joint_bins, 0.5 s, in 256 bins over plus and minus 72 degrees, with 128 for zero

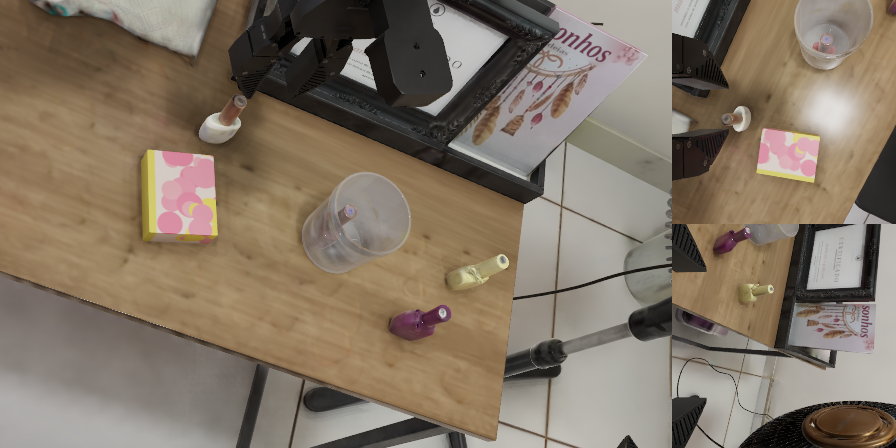R joints 69 -8 -48 -160 -34 35 26, 266 -338 160, 79 21 -58, 26 -96 0, 108. L joints -95 31 -102 -81 0 -13 -80, 482 96 138, 1 -1 -100, -42 91 -1, 39. Camera 79 241 715, 42 -34 -84, 16 -89 43

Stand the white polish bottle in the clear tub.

128 128 128 128 128 128 128 255 130 126 127 136 125 114 131 92
